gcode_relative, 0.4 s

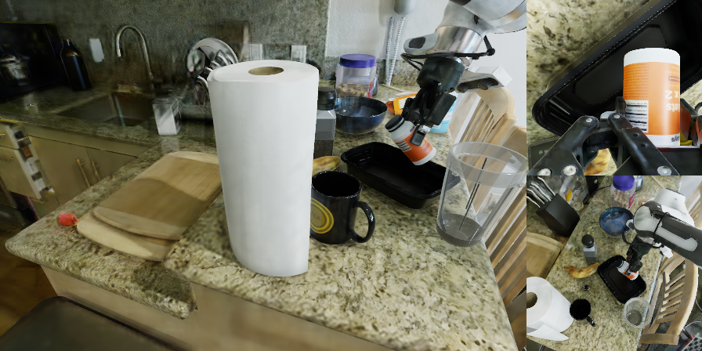R 550 -22 97, -7 53 -85, -75 53 39, 50. Camera 270 566 373, 68 -51 -53, -60 -80 -2

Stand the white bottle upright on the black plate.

G91 G1 X3.1 Y-3.3 Z10.4 A10.0 B-11.5 C4.0 S10.2
